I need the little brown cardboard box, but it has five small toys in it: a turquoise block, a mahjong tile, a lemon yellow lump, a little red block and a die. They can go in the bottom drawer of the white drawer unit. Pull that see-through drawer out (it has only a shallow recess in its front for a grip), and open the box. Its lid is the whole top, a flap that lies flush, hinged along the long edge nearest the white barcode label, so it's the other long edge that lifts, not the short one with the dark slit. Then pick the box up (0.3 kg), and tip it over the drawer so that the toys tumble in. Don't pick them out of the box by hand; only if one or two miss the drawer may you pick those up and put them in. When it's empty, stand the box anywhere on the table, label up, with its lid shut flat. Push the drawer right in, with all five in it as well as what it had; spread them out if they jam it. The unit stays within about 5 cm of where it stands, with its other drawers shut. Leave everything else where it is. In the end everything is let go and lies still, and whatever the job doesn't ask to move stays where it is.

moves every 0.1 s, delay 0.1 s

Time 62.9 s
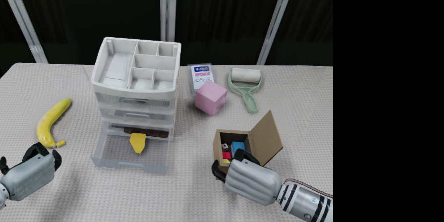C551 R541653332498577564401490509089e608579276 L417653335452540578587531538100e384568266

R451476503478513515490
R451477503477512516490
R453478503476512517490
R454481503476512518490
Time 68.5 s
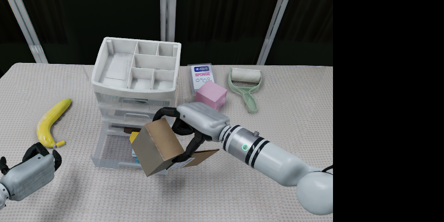C551 R502634334423556471448470580089e602573288 L417653335452540578587531538100e384568266

R538509493528486482490
R536510495529487483490
R533513494529489483490
R531515495529491483490
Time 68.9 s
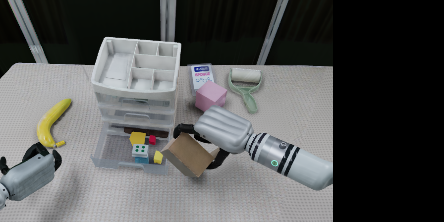C551 R517639331446583486424460552089e606568283 L417653335452540578587531538100e384568266

R527518494528494482490
R524521494528496482490
R518524492526498482490
R515526492526501480490
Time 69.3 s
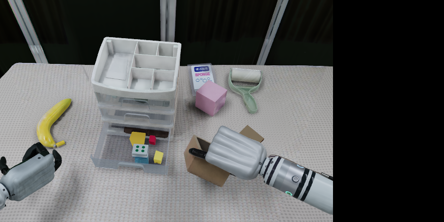C551 R528647329472594522410467527089e609574275 L417653335452540578587531538100e384568266

R509528490525505480490
R506529489524509480490
R500527488521512481490
R497523489519514483490
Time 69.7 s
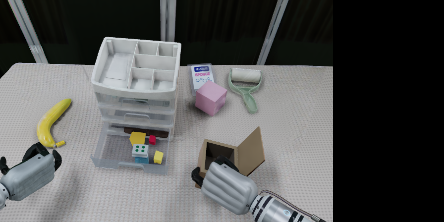C551 R532658325505581558404488525089e608590260 L417653335452540578587531538100e384568266

R496522492512511490490
R497523495506507495490
R499514499504503498490
R499509500
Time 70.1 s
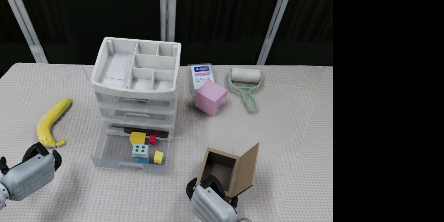C551 R531668322524569568406498535089e598606246 L417653335452540578587531538100e384568266

R501503501
hold
hold
hold
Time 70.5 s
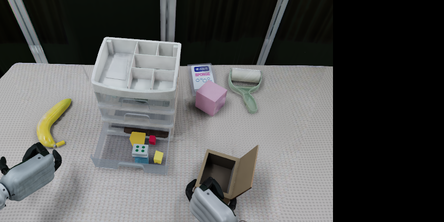C551 R531669323524568569407497536089e596607246 L417653335452540578587531538100e384568266

R500500500500500500521 L509498501498500499500
R500500500500500500521 L518497502495501498500
R500500500500500500517 L537493507490502496500
R500500500500500500505 L551491510487503495500
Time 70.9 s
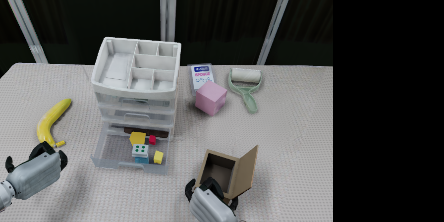C551 R530669322524568569407497536098e596607246 L422653335453545576588532535100e384565269

L562490511484504493500
L563493511481504493500
R501494498498497502500 L564496513479505492500
R502487495496493503500 L563500514478505492500
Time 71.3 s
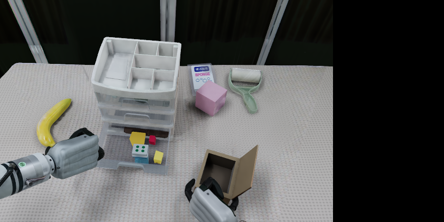C551 R530669322523569569406496535099e598606247 L447650339462568563593530523100e390557282

R507476494495492503500 L558504515482505494500
R508468493495492503500 L555507516486504495500
R502464497496495501500 L546512510491503497500
R496463501497497499500 L537515507496502498500
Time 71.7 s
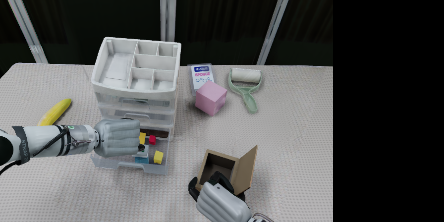C551 R531658320512574566404493526099e606595252 L470653345473585546596525511100e401555297

R480475506496494501500 L523520502
R468489510496490502500 L512522501
R463506510496489502500 L500518501
R463517510496491502500 L492515501
